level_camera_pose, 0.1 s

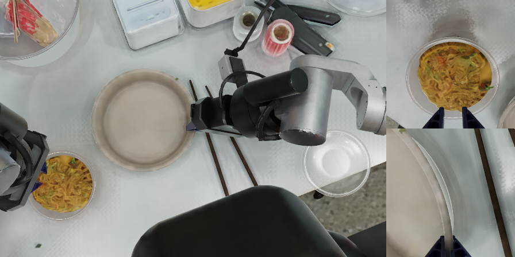R -2 1014 188, -60 80 7, 80 60 -3, 7. L -253 920 87, 1 100 0, 37 0 93, 18. Camera 1063, 0 98 18, 100 0 0
R499754297440580507580560497007 L437730272501600500537500593018

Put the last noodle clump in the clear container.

R500758297439579508579561494000 L437730272501600500537500593012
